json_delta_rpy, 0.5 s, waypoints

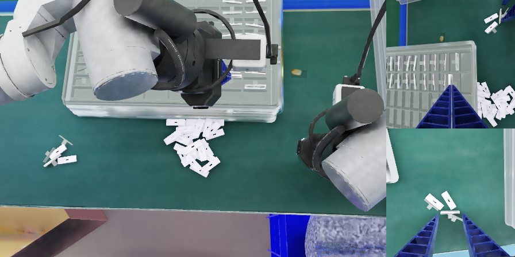R 296 -380 29, 21 -2 -98, -11 -99 0, 43. L 415 -204 116, 18 -47 -86, -98 0 -21, 4. Camera 171 -204 715, 25 9 -97, 3 -100 -8

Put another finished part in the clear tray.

{"right": {"position": {"x": 0.1, "y": 0.6, "z": -5.4}, "grip": 0.41}, "left": {"position": {"x": 1.6, "y": 0.9, "z": -9.8}, "rotation": {"roll": 0.1, "pitch": 0.0, "yaw": 0.1}, "grip": 0.00}}
